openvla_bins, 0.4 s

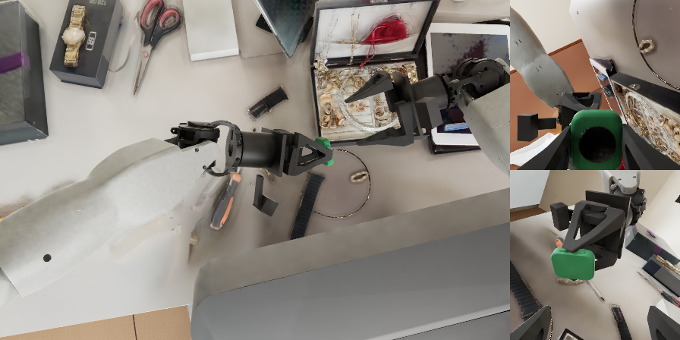R 172 -81 898, -94 34 2, -33 -90 -29, 74. L 109 -27 898, 94 4 33, -31 -19 93, 41. Camera 992, 0 -20 -98

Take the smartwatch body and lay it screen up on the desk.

126 131 128 128 128 127 215 121 116 128 139 151 124 0
